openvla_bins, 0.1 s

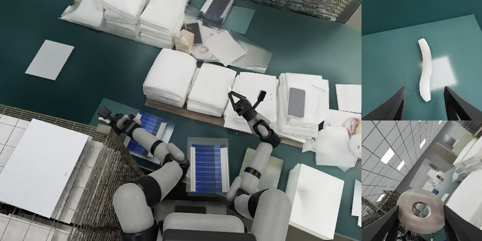R 213 -113 1094, -68 -73 -3, 20 -22 96, 49. L -334 16 1252, -57 -8 82, 56 -77 32, 45. Camera 1212, 0 -39 -92

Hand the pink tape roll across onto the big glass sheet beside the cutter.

108 119 131 128 117 126 17 128 128 128 128 128 128 129
